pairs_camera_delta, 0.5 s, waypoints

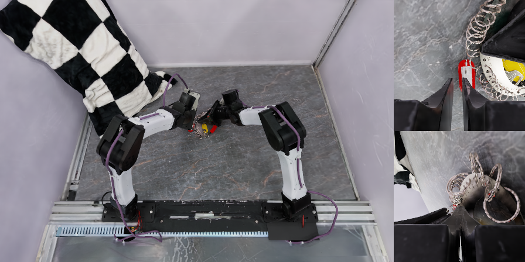R 19 -52 1102, -72 -2 69, 54 62 58, 0. L -38 -32 1079, 23 -8 97, 93 30 -20, 10. Camera 956, -3 -48 -88

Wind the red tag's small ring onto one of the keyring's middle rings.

R: position x=+3 y=+5 z=+5 rotation rx=-1.0 ry=+1.0 rz=+0.0 | L: position x=+11 y=-8 z=+4 rotation rx=+3.4 ry=+1.8 rz=-0.6 grip=-1
